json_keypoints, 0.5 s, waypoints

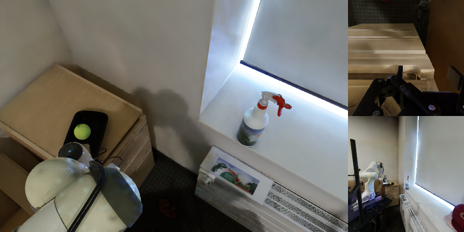R 525 278 -27, 7 8 -99, -76 65 0, 78. Camera 150 6 1024, 51 -8 -85, -15 -99 0
{"arm": {"points": [516.1, 267.9, 92.5, 561.6, 245.8, -26.7, 487.5, 309.3, -26.9]}}

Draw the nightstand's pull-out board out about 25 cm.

{"arm": {"points": [513.8, 267.7, 94.7, 559.1, 245.7, -24.7, 485.1, 309.5, -24.5]}}
